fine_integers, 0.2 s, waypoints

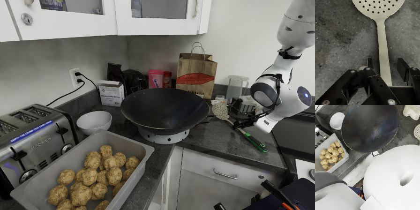R 459 -325 22, 62 -10 -78, -22 -98 -5, 45. Camera 47 362 492, 80 -39 -46, -44 -90 1
45939,-32488,2167,29213,-3447,10273,4502

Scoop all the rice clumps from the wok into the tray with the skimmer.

45963,-32380,3819,29305,-3414,10330,4525
